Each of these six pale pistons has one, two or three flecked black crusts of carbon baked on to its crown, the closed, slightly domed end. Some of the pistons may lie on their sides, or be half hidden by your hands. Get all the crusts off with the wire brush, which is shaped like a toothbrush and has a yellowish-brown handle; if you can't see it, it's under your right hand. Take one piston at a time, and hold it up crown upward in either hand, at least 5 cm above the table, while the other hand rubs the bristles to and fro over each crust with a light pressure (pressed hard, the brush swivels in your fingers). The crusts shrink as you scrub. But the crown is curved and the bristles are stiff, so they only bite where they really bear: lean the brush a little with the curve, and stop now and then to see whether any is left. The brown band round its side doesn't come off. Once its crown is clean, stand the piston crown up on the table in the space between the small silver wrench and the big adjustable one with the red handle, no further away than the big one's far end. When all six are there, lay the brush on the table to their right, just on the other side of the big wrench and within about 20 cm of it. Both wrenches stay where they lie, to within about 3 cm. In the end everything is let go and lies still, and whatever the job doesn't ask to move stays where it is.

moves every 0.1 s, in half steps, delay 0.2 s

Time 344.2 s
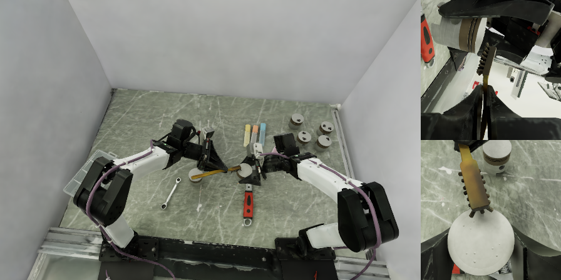C558 R525702337407537500500500600055 L517682333596525486527404513006

L539542521503496510495
L507538505501494508495
L493526491504496503495
L482526472501498504495
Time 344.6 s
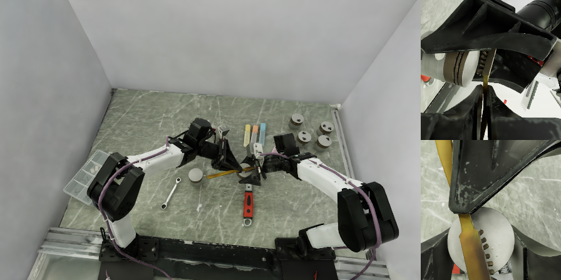C558 R525702337407537500500500600055 L528685334594530486531405507006

L470534457495498511495
L495524493493498511495
R501496504 L524514533495498511495
R501496504 L524514527497498508495
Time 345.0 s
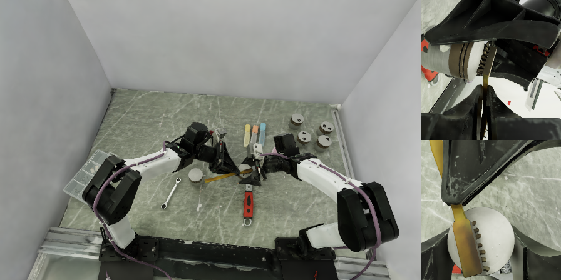C558 R525703336407537500500501600055 L526686331595530488530405504006

R500496502 L511516509501498506495
R498496502 L486524472497500508495
R498496502 L476530453493500511495
R498496502 L498524486493500511495
